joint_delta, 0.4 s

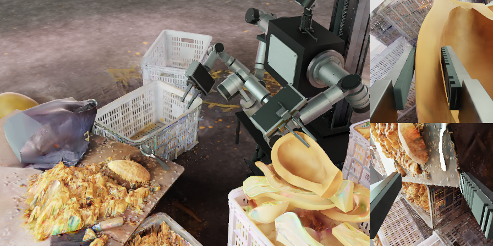R joints 111 -112 -71 -118 16 95 55, 451 -163 496, 69 47 -56, -57 -13 -81, 46. L joints -145 -96 104 -90 104 127 4, 327 591 782, -30 91 -29, 81 8 -58, 20. Camera 1018 1494 1583, -27 -78 -56, -95 32 0

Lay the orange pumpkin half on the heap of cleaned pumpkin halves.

R500500500500500500500499 L500500500500500500501531
